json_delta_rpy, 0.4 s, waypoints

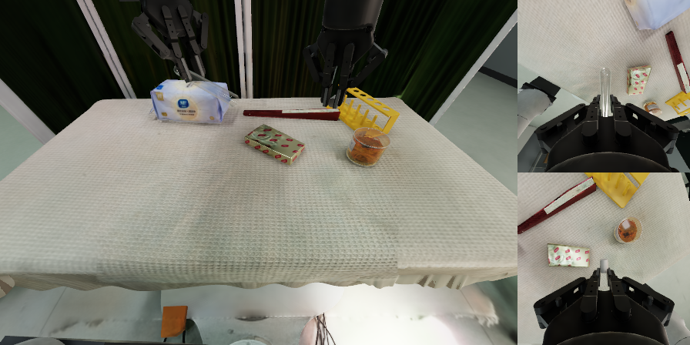R 429 -149 179, -2 -8 -100, -51 -86 8, 13. L 450 120 214, -30 -28 -91, 73 -68 -3, 19. Camera 76 -23 337, 68 3 -73, 5 -100 0

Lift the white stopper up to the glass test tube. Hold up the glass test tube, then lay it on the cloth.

{"right": {"position": {"x": -10.7, "y": 14.5, "z": 30.0}, "rotation": {"roll": 0.7, "pitch": -1.0, "yaw": 40.2}, "grip": 0.00}, "left": {"position": {"x": -39.6, "y": -9.8, "z": 20.0}, "rotation": {"roll": -1.7, "pitch": -0.7, "yaw": 29.0}, "grip": 0.01}}
